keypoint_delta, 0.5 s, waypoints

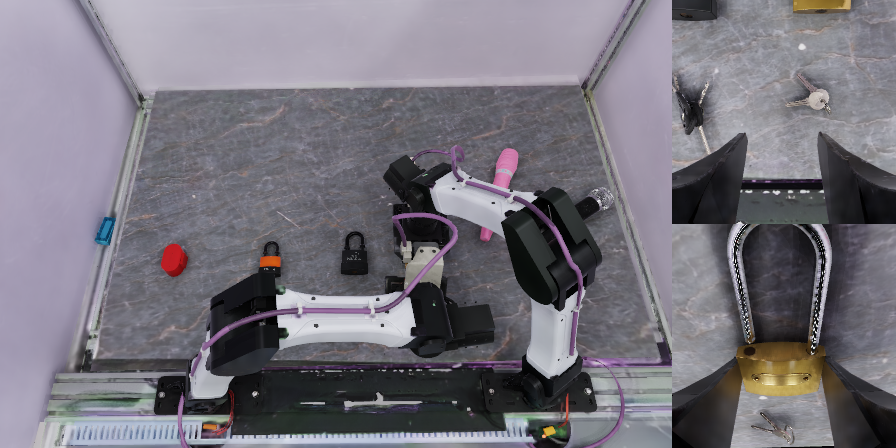R 143 964 440, 3 99 10, 100 -3 -1, 57. L 105 879 293, -2 75 67, 100 3 -1, 50. Camera 979, -3 88 47, 100 3 0

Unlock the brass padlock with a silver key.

R502499501486501499514500501 L500500500504500500495500500
